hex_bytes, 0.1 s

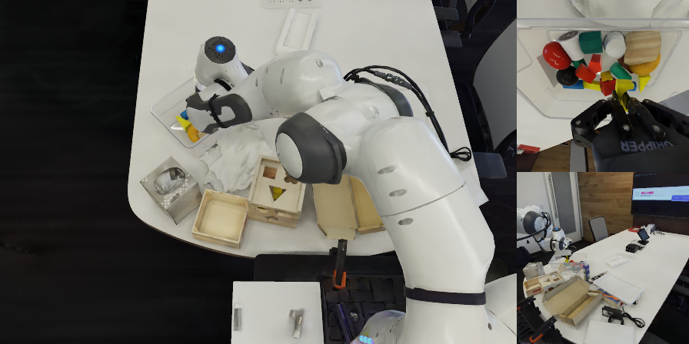R -159 907 703, -23 92 31, -72 5 -69, 16. Camera 1008, 1 89 45, 100 -1 0

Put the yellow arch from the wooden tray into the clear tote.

8117FF823800800800FFF
